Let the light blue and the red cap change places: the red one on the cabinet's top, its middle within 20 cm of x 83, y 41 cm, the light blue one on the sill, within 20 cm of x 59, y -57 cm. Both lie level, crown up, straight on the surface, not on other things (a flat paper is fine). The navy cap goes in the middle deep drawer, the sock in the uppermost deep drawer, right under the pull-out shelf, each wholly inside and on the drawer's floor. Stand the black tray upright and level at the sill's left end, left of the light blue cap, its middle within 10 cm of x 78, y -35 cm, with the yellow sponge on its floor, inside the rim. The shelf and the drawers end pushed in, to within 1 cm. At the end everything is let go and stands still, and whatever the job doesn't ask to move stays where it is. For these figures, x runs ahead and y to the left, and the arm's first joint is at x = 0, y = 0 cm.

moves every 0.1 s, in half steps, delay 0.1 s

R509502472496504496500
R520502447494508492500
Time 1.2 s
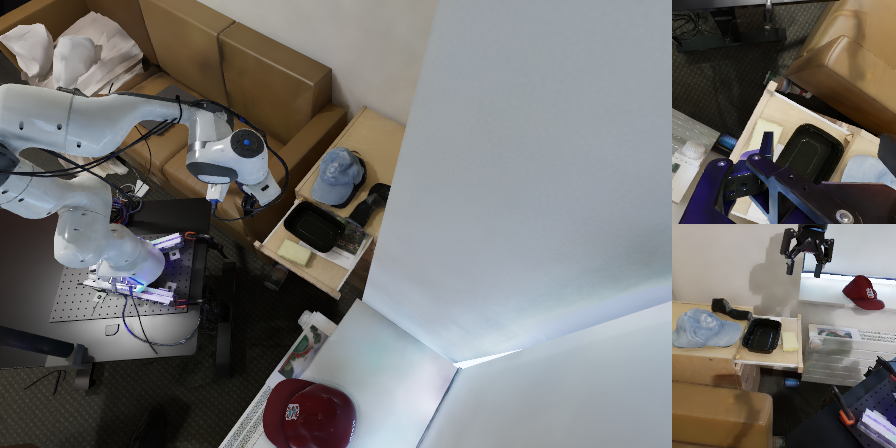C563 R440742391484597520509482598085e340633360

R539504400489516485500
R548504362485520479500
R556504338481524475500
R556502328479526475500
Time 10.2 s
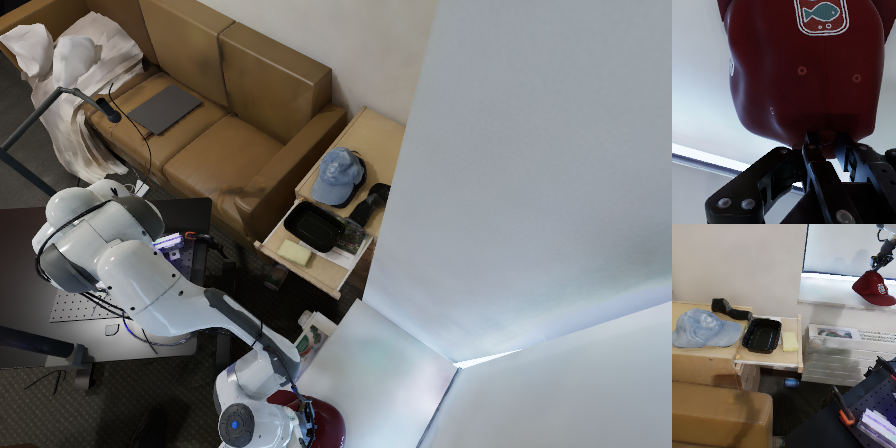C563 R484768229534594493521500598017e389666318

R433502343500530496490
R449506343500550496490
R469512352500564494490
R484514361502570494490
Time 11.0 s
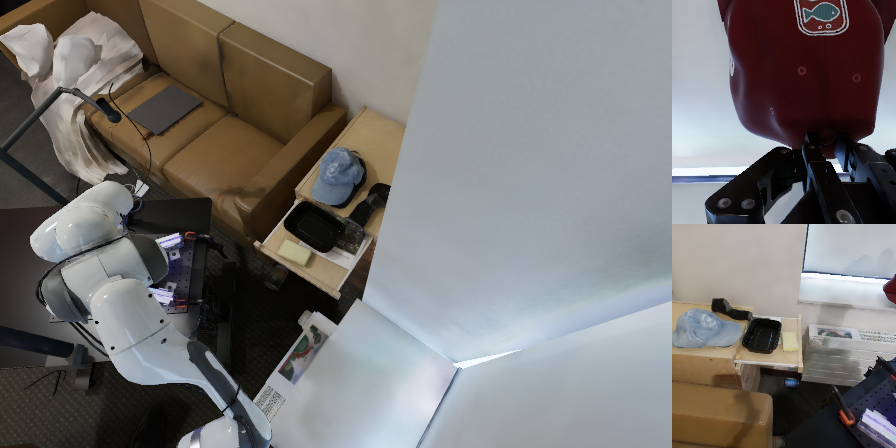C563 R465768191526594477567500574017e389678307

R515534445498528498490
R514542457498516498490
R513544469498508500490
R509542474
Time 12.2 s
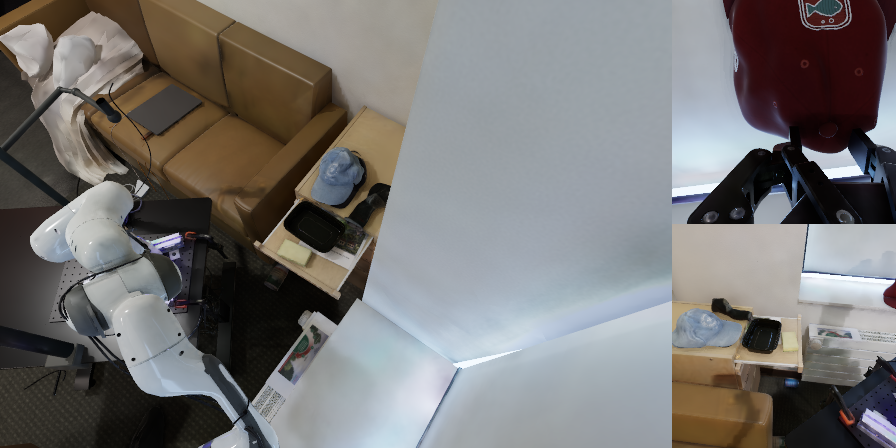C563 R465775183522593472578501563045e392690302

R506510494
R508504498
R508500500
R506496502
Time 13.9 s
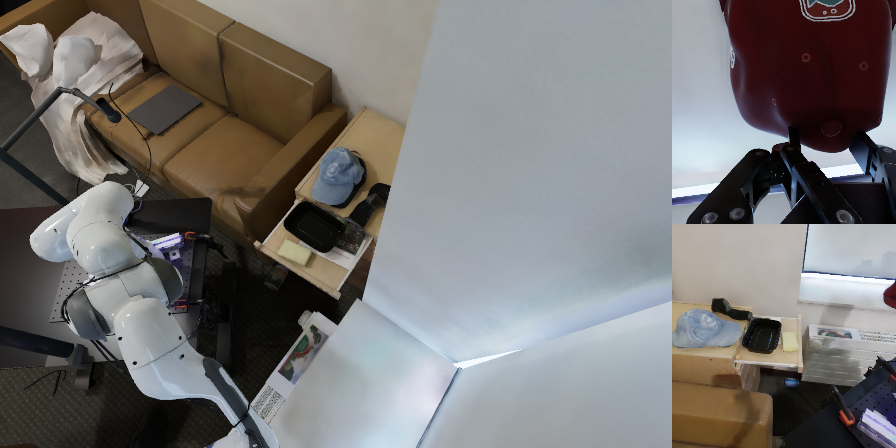C563 R466776182524593472578499563045e392692301

R486410533
R481428567504498506500
R475450599506496508500
R469474643507494512509
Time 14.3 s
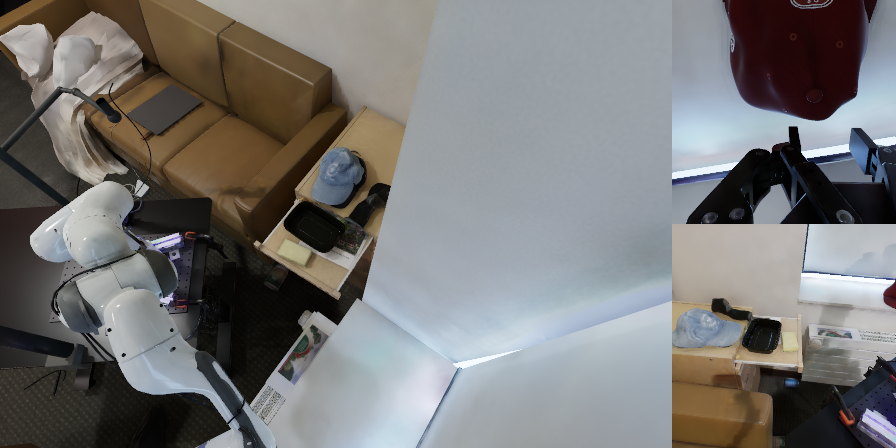C563 R468764186526593473577497564045e391683306

R464486673507494514509
R459488692505494514513
R455486702505494512505
R448484706505496512509
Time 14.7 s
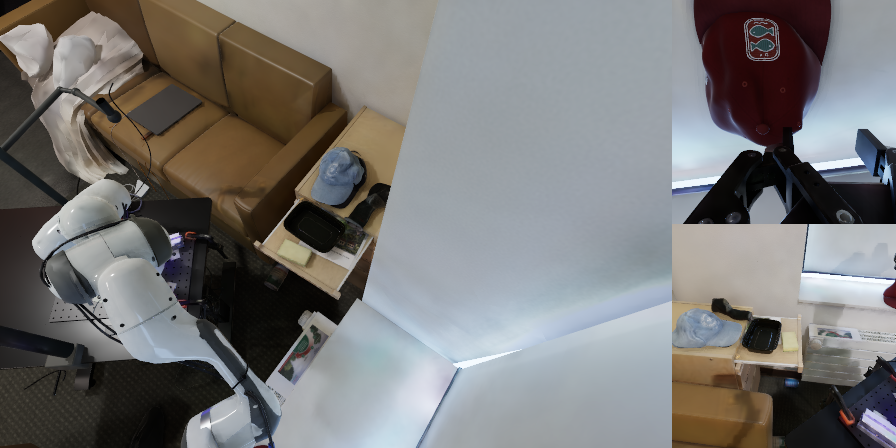C563 R469763205523595478574498567057e391670316

R444484706506496510505
R445484704506496510509
R447486702506496510505
R449490700506496508509
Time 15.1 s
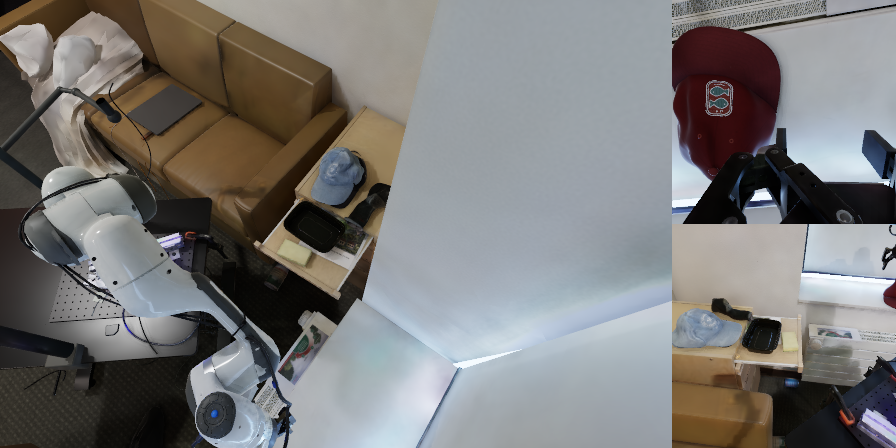C563 R467761237518597483570499571069e385654332

R453494698506496508505
R453500694506496506510
R455504690504496506506
R457512686504496506510
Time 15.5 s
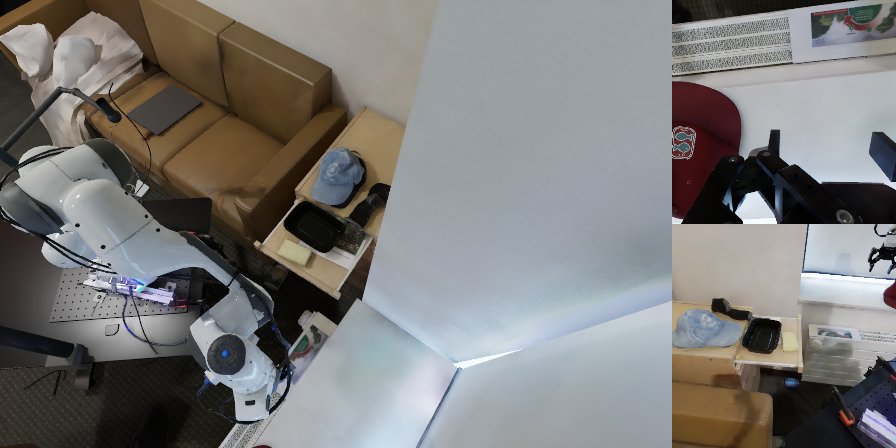C563 R465761265513598488567500574080e376644342

R459518686504496504505
R464526683504494504505
R466534683504490504500
R468540679502488502500
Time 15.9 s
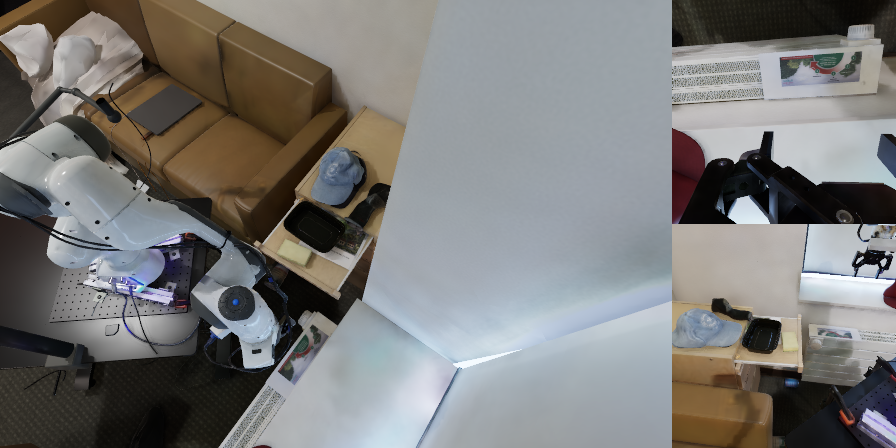C563 R462764288510599492565500576085e370640348

R472546677502488502500
R472554673500488502500
R474558669500488502500
R474566663500488502500
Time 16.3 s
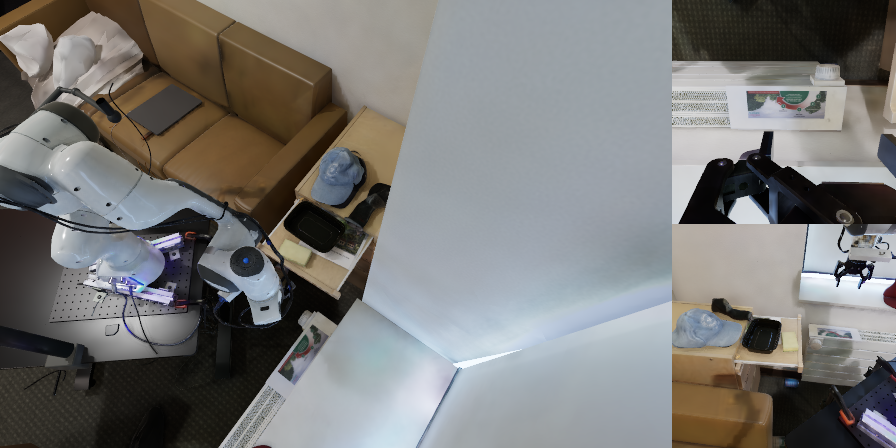C563 R461772318507600495558500582085e367638353

R477570659500488502500
R479576655500488504500
R483584653500488504500
R487590652502488504500
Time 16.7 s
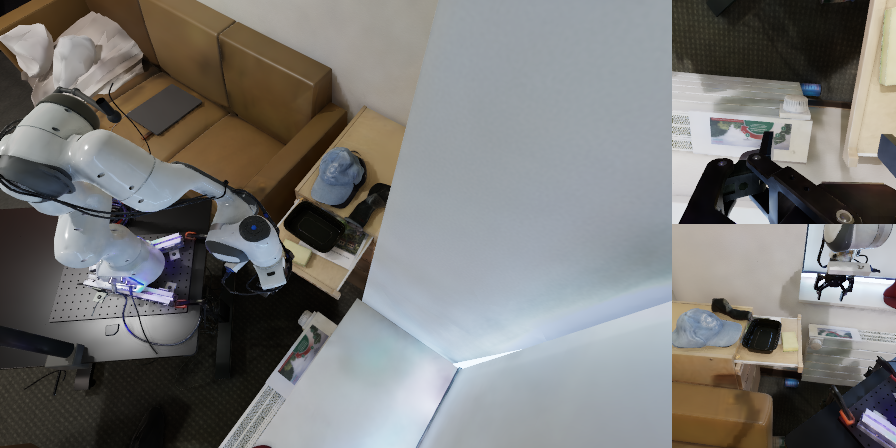C563 R459780340505600497551500586085e369639358

R489594652502490504500
R489590642502492502500
R494586634502492502500
R499574614502494502500
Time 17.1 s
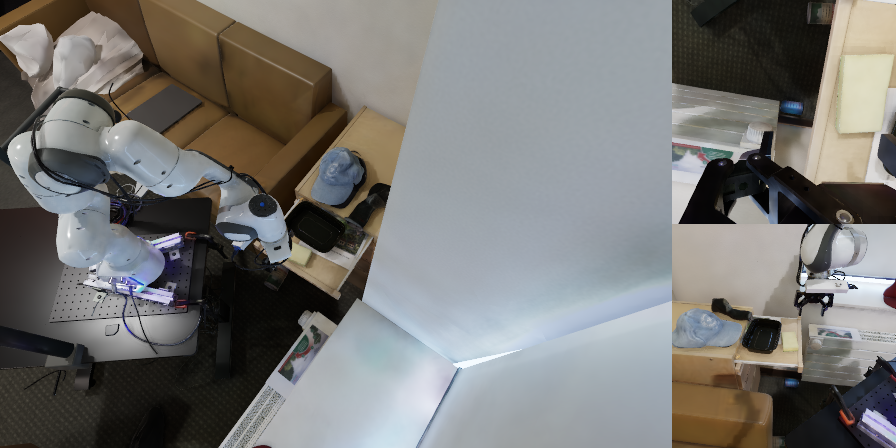C563 R457794367502600499544500590085e377643365

R504562596500496502500
R507550570500498500500
R507540554
R507526530
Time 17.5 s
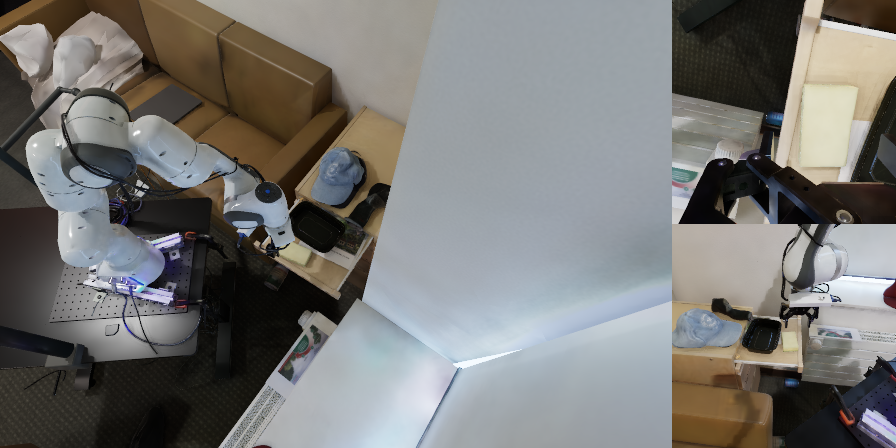C563 R456800379500600500540500592085e382647370

R505518516
R504510506
R502508504
R502506502
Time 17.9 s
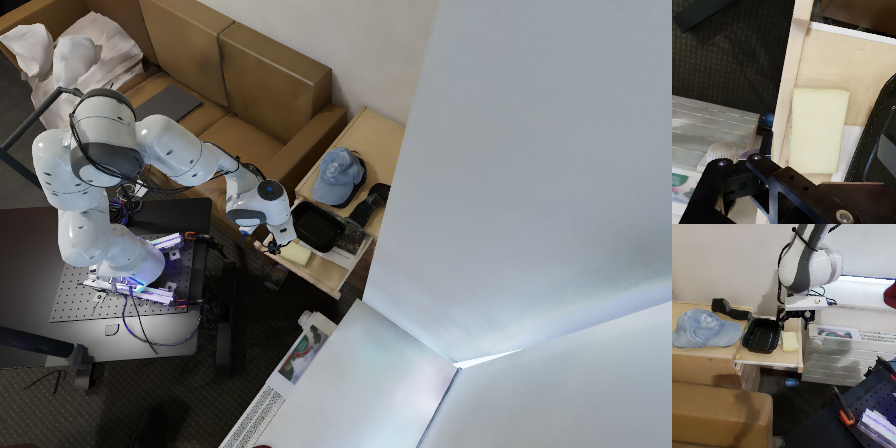C563 R457802381500600500540500592085e384649372

R502506502
R500506502
R498506502
R498504500
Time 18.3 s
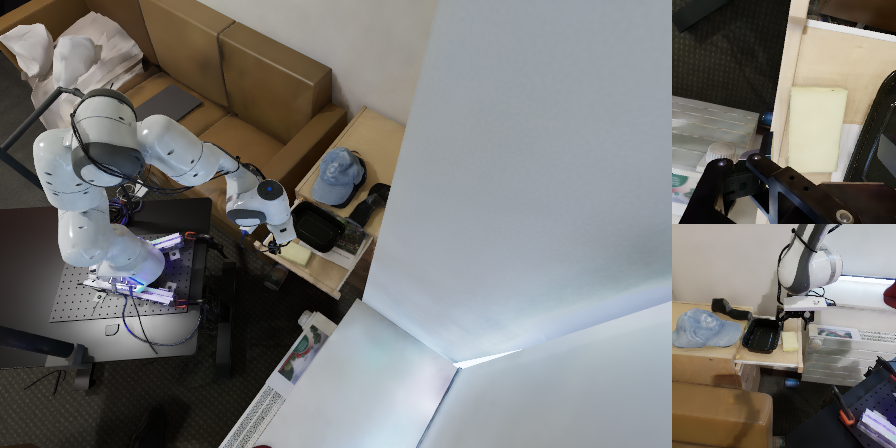C563 R457803382501600500541499591085e384649372

hold
R498500496
R498498496
R498498498
